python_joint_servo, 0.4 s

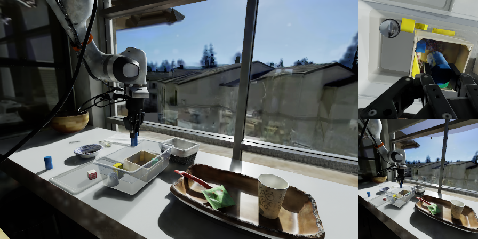R joints 22 7 -17 -131 8 139 76, 527 67 197, 0 7 -100, 97 23 2, 30. Camera -13 -469 435, 84 49 -22, 50 -86 2
arm.servo_j([0.391, 0.119, -0.288, -2.284, 0.146, 2.424, 1.320])
arm.gripper.move(0.030)

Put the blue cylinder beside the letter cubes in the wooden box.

arm.servo_j([0.300, 0.273, -0.288, -2.200, 0.292, 2.444, 1.088])
arm.gripper.move(0.000)
